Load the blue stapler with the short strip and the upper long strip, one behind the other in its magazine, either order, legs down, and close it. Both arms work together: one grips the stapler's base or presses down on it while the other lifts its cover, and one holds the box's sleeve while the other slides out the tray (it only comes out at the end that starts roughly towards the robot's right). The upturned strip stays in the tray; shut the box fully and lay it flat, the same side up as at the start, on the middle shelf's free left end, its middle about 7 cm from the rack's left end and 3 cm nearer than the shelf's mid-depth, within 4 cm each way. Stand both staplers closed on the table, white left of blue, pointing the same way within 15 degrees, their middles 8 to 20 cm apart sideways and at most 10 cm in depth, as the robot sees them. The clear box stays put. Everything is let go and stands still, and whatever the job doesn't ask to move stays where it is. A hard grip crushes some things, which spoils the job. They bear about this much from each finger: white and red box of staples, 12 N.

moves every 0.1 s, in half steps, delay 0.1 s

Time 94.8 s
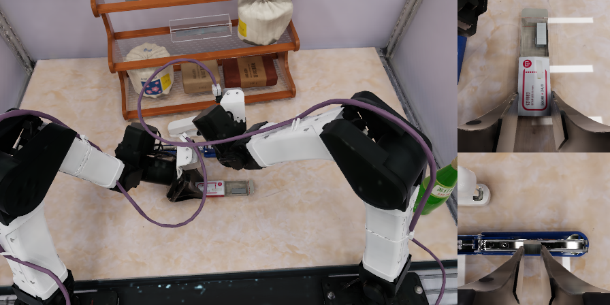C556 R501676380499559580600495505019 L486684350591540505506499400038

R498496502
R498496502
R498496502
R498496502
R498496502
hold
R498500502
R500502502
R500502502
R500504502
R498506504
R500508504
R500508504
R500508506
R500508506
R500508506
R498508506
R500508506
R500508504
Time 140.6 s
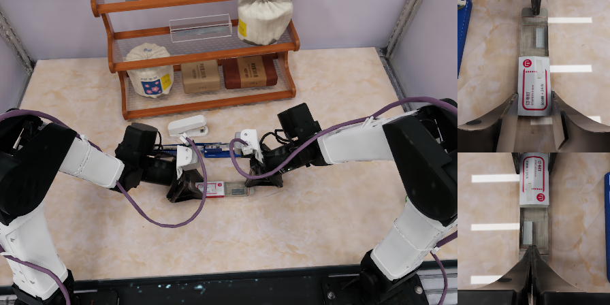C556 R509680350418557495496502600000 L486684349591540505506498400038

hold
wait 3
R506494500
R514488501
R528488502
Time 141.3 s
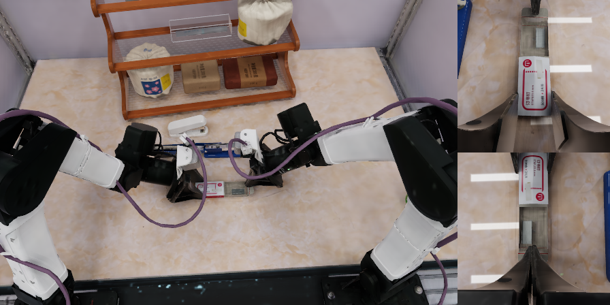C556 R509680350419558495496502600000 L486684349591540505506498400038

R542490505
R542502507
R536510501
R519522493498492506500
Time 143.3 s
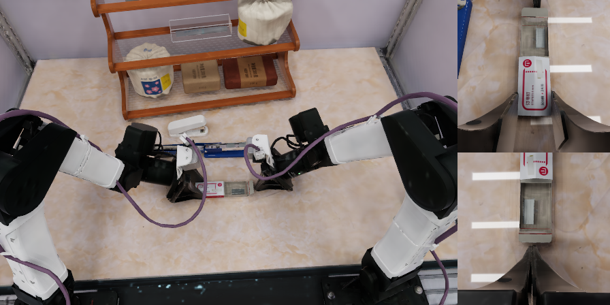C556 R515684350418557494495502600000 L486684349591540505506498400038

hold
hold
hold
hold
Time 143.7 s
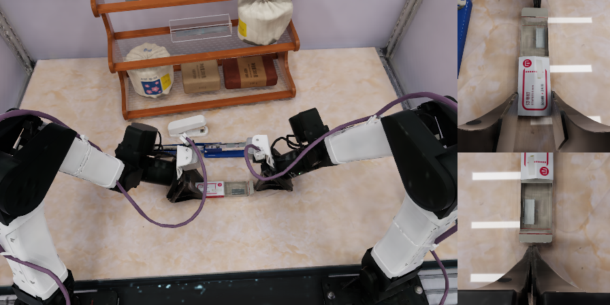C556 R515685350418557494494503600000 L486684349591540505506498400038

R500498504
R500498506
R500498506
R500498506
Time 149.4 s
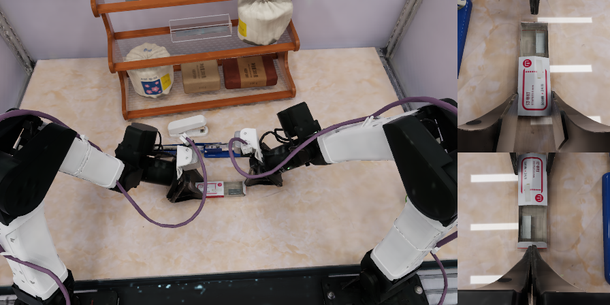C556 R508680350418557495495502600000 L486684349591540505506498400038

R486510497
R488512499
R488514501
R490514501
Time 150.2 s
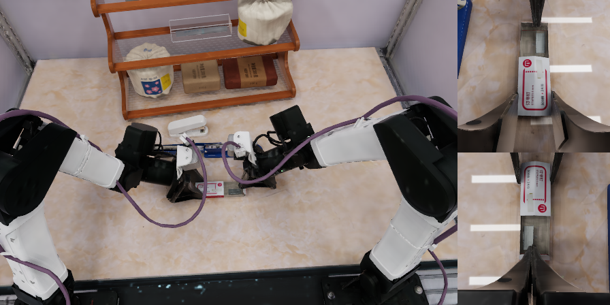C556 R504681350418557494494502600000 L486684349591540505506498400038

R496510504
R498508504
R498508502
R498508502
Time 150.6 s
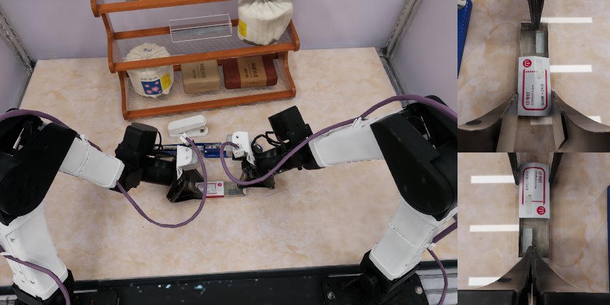C556 R504682350418557495495501600000 L486684349591540505506498400038

R500508500
R500506500
R500504500
hold
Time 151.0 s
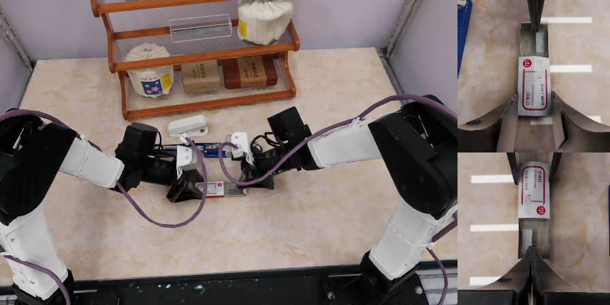C556 R504682350418557495495502600000 L486684349591540505506498400038

hold
hold
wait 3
R502488500
R502476500
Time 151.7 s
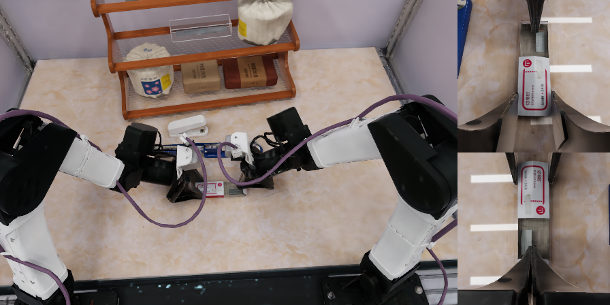C556 R504683350418557495496502600000 L486684349591540505506498400038

R504466500
R504454502
R506452506
R505450512506498502500
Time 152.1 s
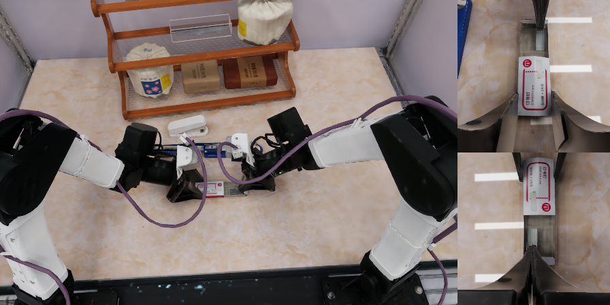C556 R505682348419559493496505600000 L486684349591540505506498400038

R515458519508500505500
R522464522508500505500
R532472524510498507500
R537478521510498507500
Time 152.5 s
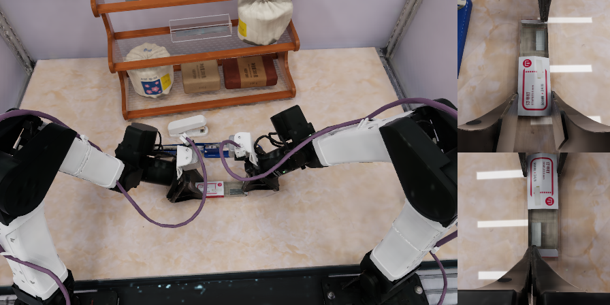C556 R508681348420560494497506600000 L486684349591540505506498400038

R531482512507496509500 L500494500
R524484504505494508500 L500490500
R514482497503492510500 L500476502
R507480492501492508500 L500464500
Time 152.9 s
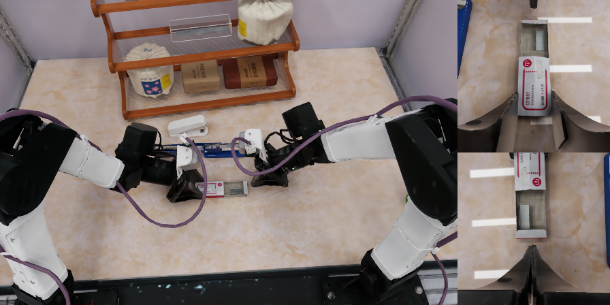C556 R513682351420560497498503600000 L486684349591540505506498400038

R501480492501492508500 L500458502
R499480492501494508500 L504456504
R498478494501494510500 L507456509507502492500
R498478496501496510500 L511458513509504491500
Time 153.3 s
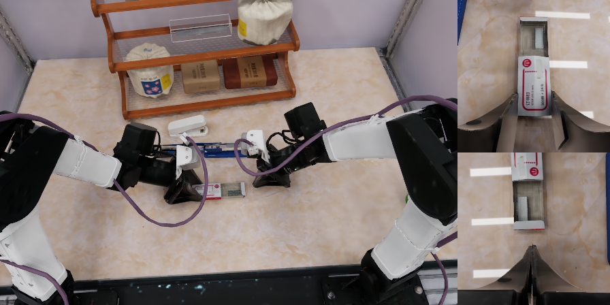C556 R513682351420560496497503600000 L484684348589545504508493401038

R498480496501496508500 L513458515511504489500
R498484498502498506500 L515458515511504489500
R500492498 L515456515513504489500
L515458515513504489500
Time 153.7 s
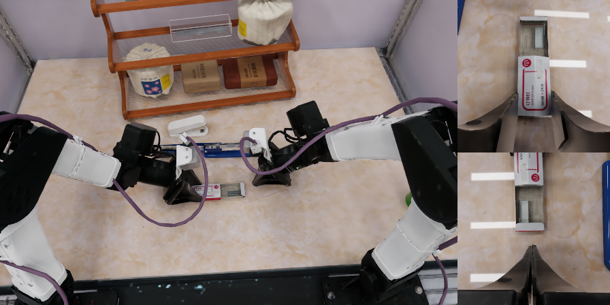C556 R513679350418557495495501600000 L484684347589545504508493401038

L515460515511504489500
L513466515509504491500
L511476511507504492500
L508486503504504494500
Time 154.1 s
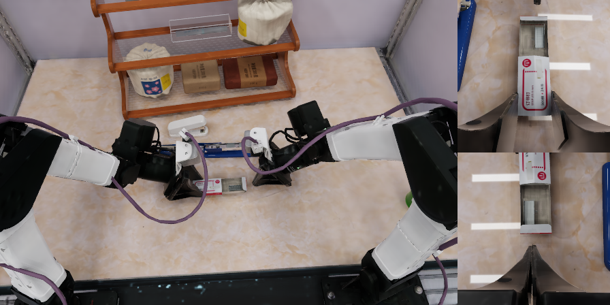C556 R513679350418557495495502600000 L486680350590542506508497400038

L504494498
L502498496
hold
hold
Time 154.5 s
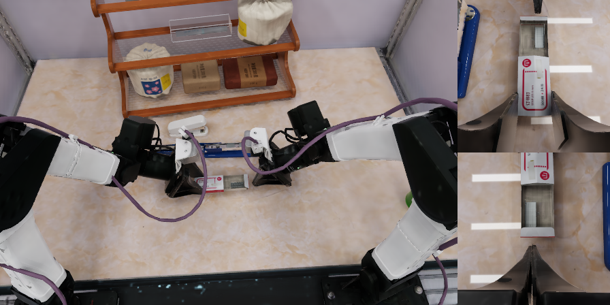C556 R513679350418557495495502600000 L486678350591540505507498400038

L498502498
L498504498
L498504498
L498504498
L498504498
L498504498
L498504498
L498504498
L498504498
L498504498
L498504498
R498502502 L498504498
R496502504500498498500 L498502498
R491504507 L498504498
R489506511500496498500 L498502498
R479504512 L498502498
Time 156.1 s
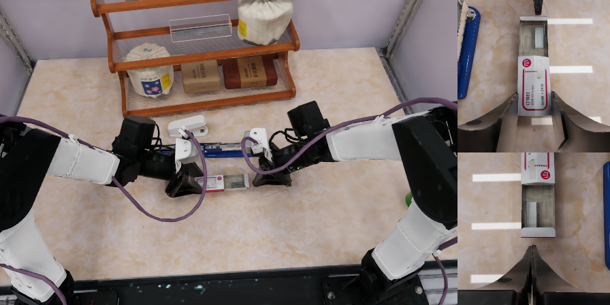C556 R513680350418557494495503600000 L486678350591540505507498400038

R465498515 L498502498
R453488519506498502500
R442484522508498503500
R442482524508502503500
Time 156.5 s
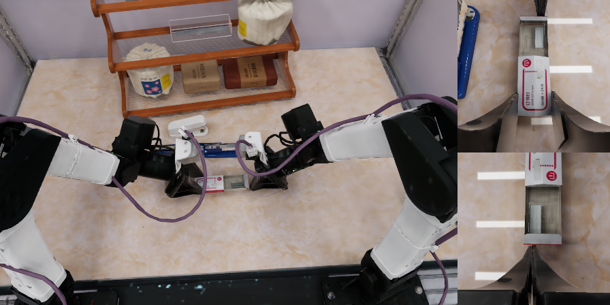C556 R510682348419558491493505600000 L486679350591540505507498400038

R442482524506502502500
R448482524506504502500
R456482527506504502500
R466482526508504503500
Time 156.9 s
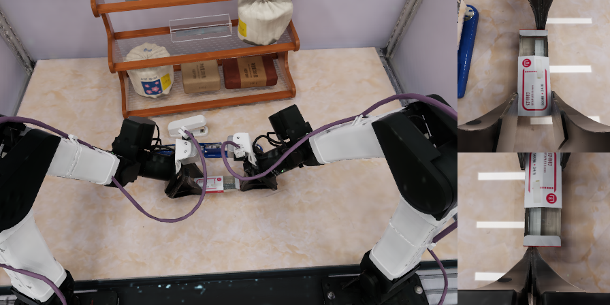C556 R505682348419558491493506600000 L486679350591540505507498400038

R474482526508502503500
R478482524508502503500
R478482524508500503500
R478482522508500505500
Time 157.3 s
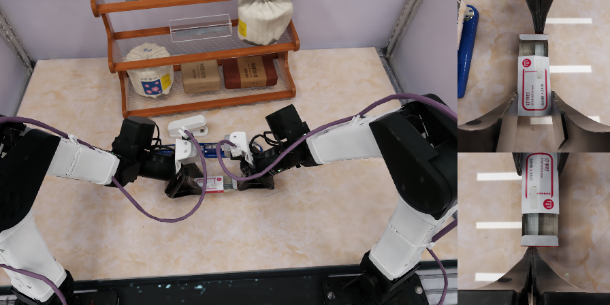C556 R504682349419558492493505600000 L486679350591540505507498400038

R478482522508500505500
R483486519506500502500
R489490511
R496496506
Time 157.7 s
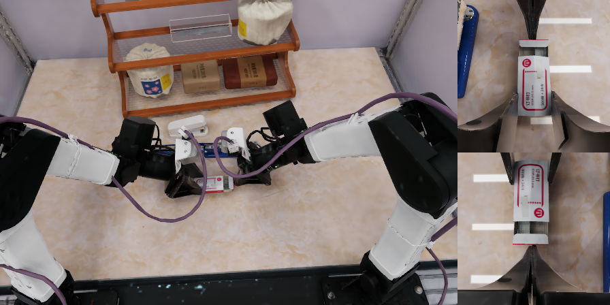C556 R501680351418557493493502600000 L486679350591540505507498400038

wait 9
R498502498
R494502496
R484502495
R477502492
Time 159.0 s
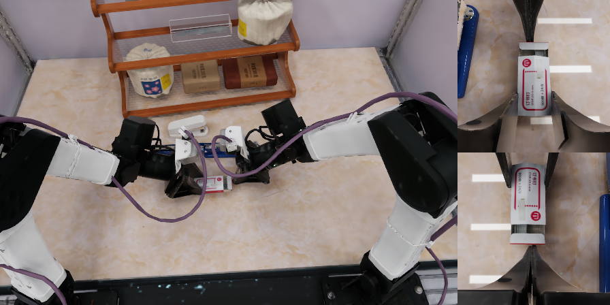C556 R501680351419558493493502600000 L486679350591540505507498400038

R472500496
R472496500
R473494506
R475492508
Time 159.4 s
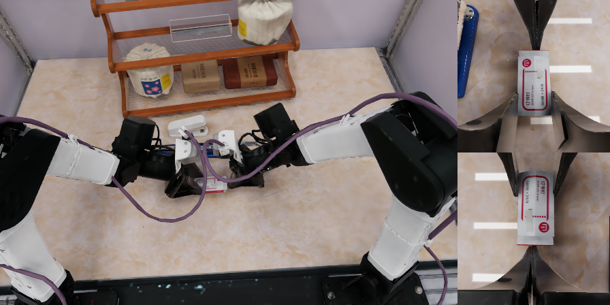C556 R498681349419559492493504600000 L486679350591540505507498400038

R479492509
R483492509
R489492507
R489492507504502504500
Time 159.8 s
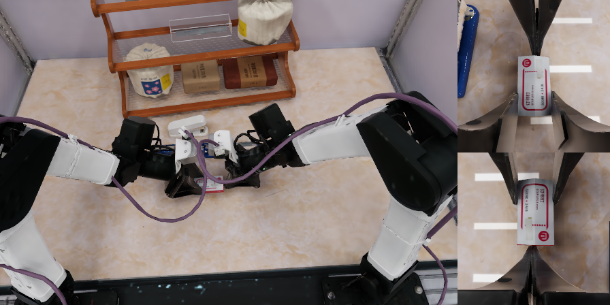C556 R496681349420559492493504600000 L486679350591541505507498400038

R489492507504500504500
R491492507504500504500
R489490507506500504500
R492490505506500504500
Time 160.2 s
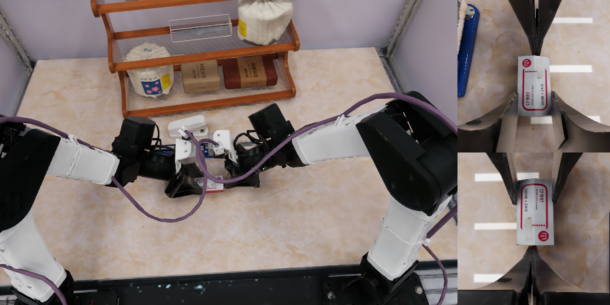C556 R496681349420559493494504600000 L486679350591541506507498400038

R492492505506498504500
R492492505504498504500
R494492504504498504500
R494492502
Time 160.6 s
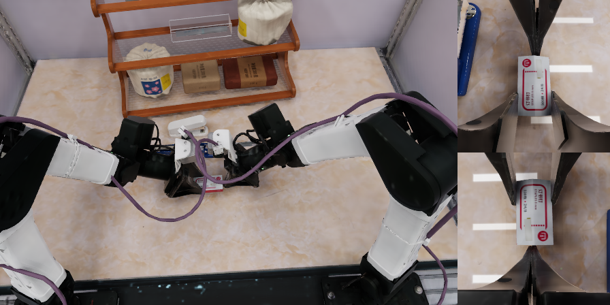C556 R495681350419559494495503600000 L486679350591541506508498400038

R496494502
R496494500
R498496500
R498496500
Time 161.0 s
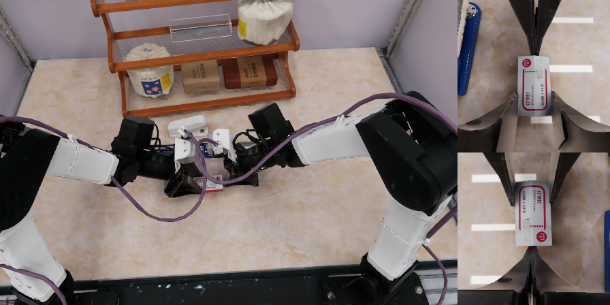C556 R495681350419558494495502600000 L486679350591541506508498400038

R498496498
R498496498
R498496500
R498496498
R498496498
R498496498
R498496500
R498496498
R498496498
R498496498
hold
R516496501500498502540
R534496501500498502540
R559490510500500504540
R581486516498502502517 L502500504
R599476545494504504513 L500500506
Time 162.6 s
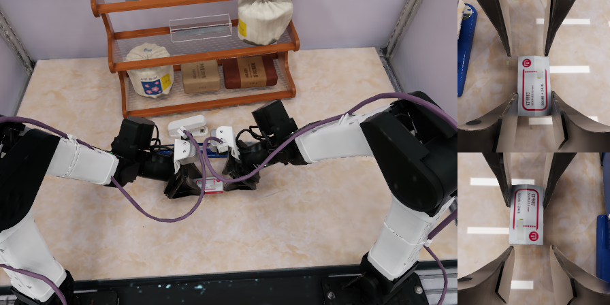C556 R497676353415553495492497600048 L486679349592540504506497400038

R608472564488504505506 L500502506
R606480588483502511500 L498484506
R605496600483500517500 L498466506
R595534571475498514500 L484432521500478502500
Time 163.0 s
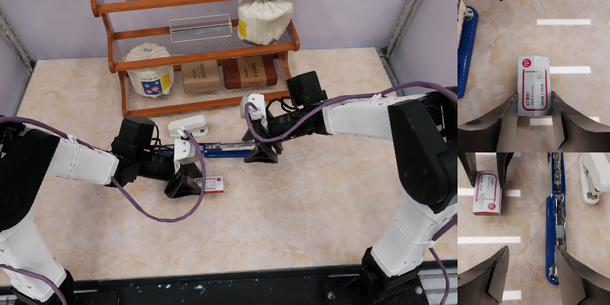C556 R510666374410544501496489599054 L486677349592540505506498400038

R581554542469498512500 L471404538500460502500
R548560500469496506500 L451394563498434504500
R520554479474496504500 L434402577494414504500
R510546467476498498500 L417420588486400505500
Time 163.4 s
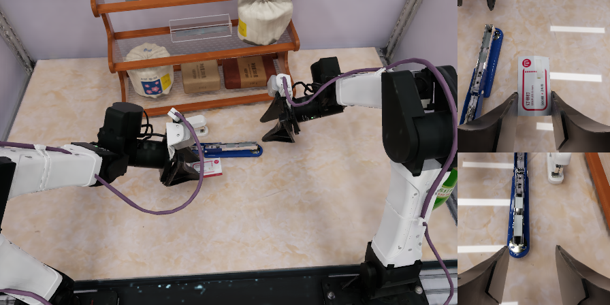C556 R518671384407538499496492600054 L484658354590536523523504403038

R512540467476500496500 L407434595482390505500
R514538469476502494500 L402438599480386503500
R514538469476502494500 L400428607484384503500
R516538469476504494500 L395422615490382501500
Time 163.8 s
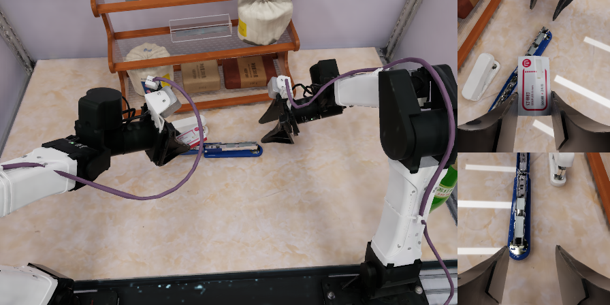C556 R518671383407536498495492600054 L473647365571538559564500423038

R516538469477504492500 L391426618492382501500
R516538469477504492500 L385442618492382501500
R514532471478502494500 L385454620492382501500
R514526475482502495500 L383470622492384501500
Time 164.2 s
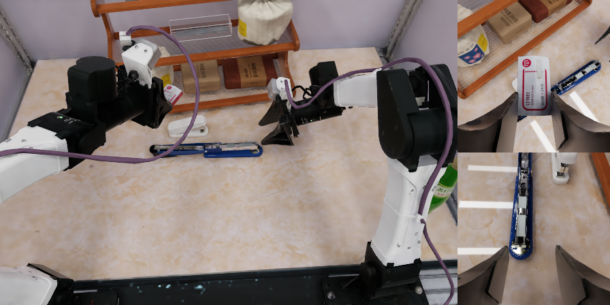C556 R518673382407537496494497600054 L462634382536538585592499462038

R511518483488502495500 L381478618492386501500
R507508492 L392496608494404504500
R506500500 L400512601498418504500
R504498506 L420528574498442504500
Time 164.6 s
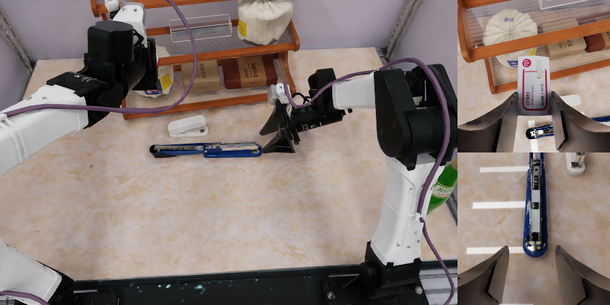C556 R519676379408538494495504600054 L452631398500540591600499501038

R504498506 L432536555498458504500
R502498506 L447520534500472504500
R502498506 L460500525504478502500
R500498506 L468488522506482500500
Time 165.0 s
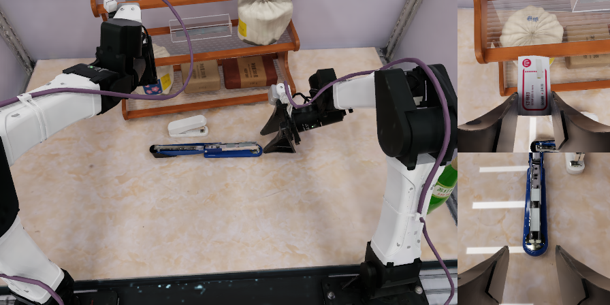C556 R519676379408538494495503600054 L447637403489544589599501512038

R500496504 L470486520506482500500
R500496504 L471488518506484502500
R500496504 L469490518506484502500
R500496502 L473492516504486502500
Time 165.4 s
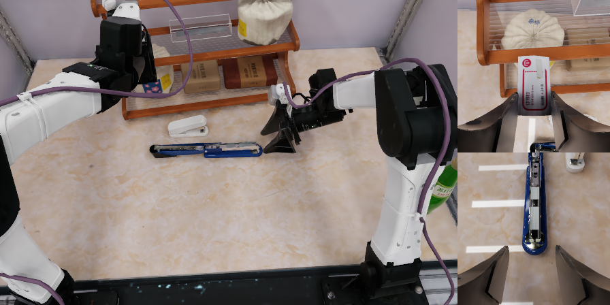C556 R520676379408539494495503600054 L446636404487543590599500514038

R500496502 L479496510504488502500
R500496502 L491498507502494500500
R500496502
R500496502
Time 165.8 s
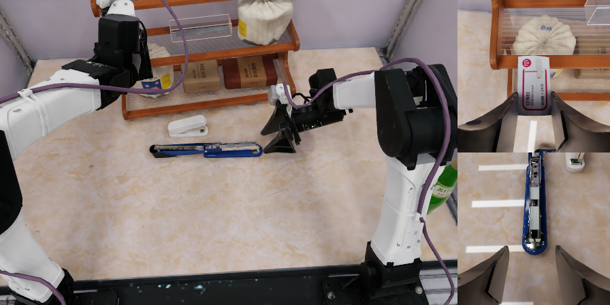C556 R520676379408539494495503600054 L443636405482542589598501520038

R500496502
R498496502
R500496502
R500496502
R500496502
R498496502
R498496502
R500496502
R500496502
R500496502
R500496502
R500496502
R500496502
R500496502
R498496502
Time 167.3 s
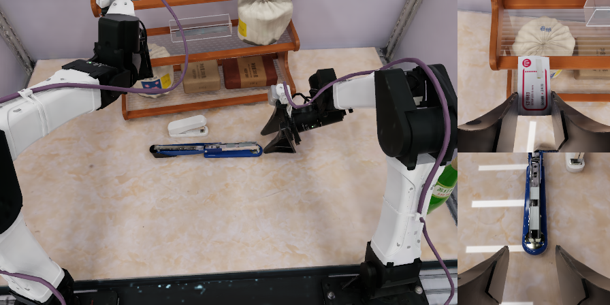C556 R520676379408539494495503600054 L444636405482541589598501519038

R500496502
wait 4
R492506501 L497500514
R486512501 L494500530
R474524500 L488502553
R466536499 L481506567
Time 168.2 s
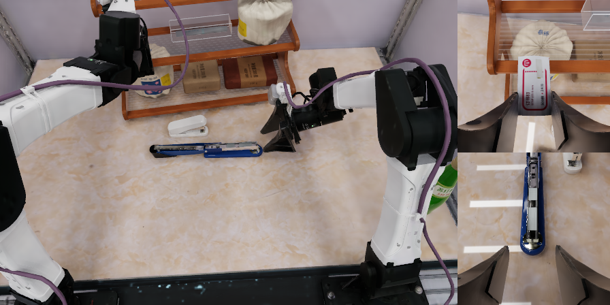C556 R519675380408538496496500600054 L444635410483541590598499519038

R459546491 L478508575
R459558483492498497500 L478510575
R469564482488500497500 L481512571496502506500
R479566482486502495500 L481514569494502506500
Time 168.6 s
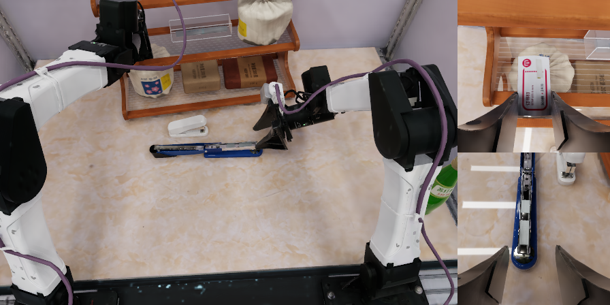C556 R514676382407537496494496600054 L441635423482539590598497521038

R486564479486502495500 L484530549494504506500
R490560477486500495500 L488542531492504505500
R492554477486500495500 L492552505492504505500
R494552475486500495500 L496546500494502506500
